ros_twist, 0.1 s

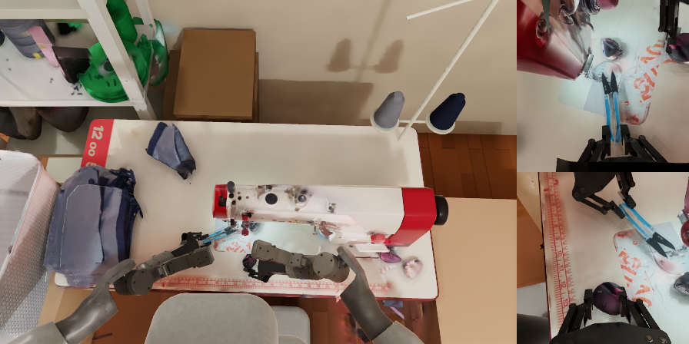R 280 -7 31, 13 78 -61, 99 -17 0, 30. L 339 116 35, 55 -55 -63, -83 -34 -43, 14. Camera 78 -42 1167, 39 2 -92, 4 -100 0

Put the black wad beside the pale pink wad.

right_twist: {linear: {x: -0.012, y: -0.117, z: 0.092}, angular: {x: -0.03, y: 0.01, z: -0.03}}
right_gripper: {position: 0.000}
left_twist: {linear: {x: 0.000, y: 0.000, z: 0.000}, angular: {x: 0.00, y: 0.00, z: 0.00}}
left_gripper: {position: 0.000}
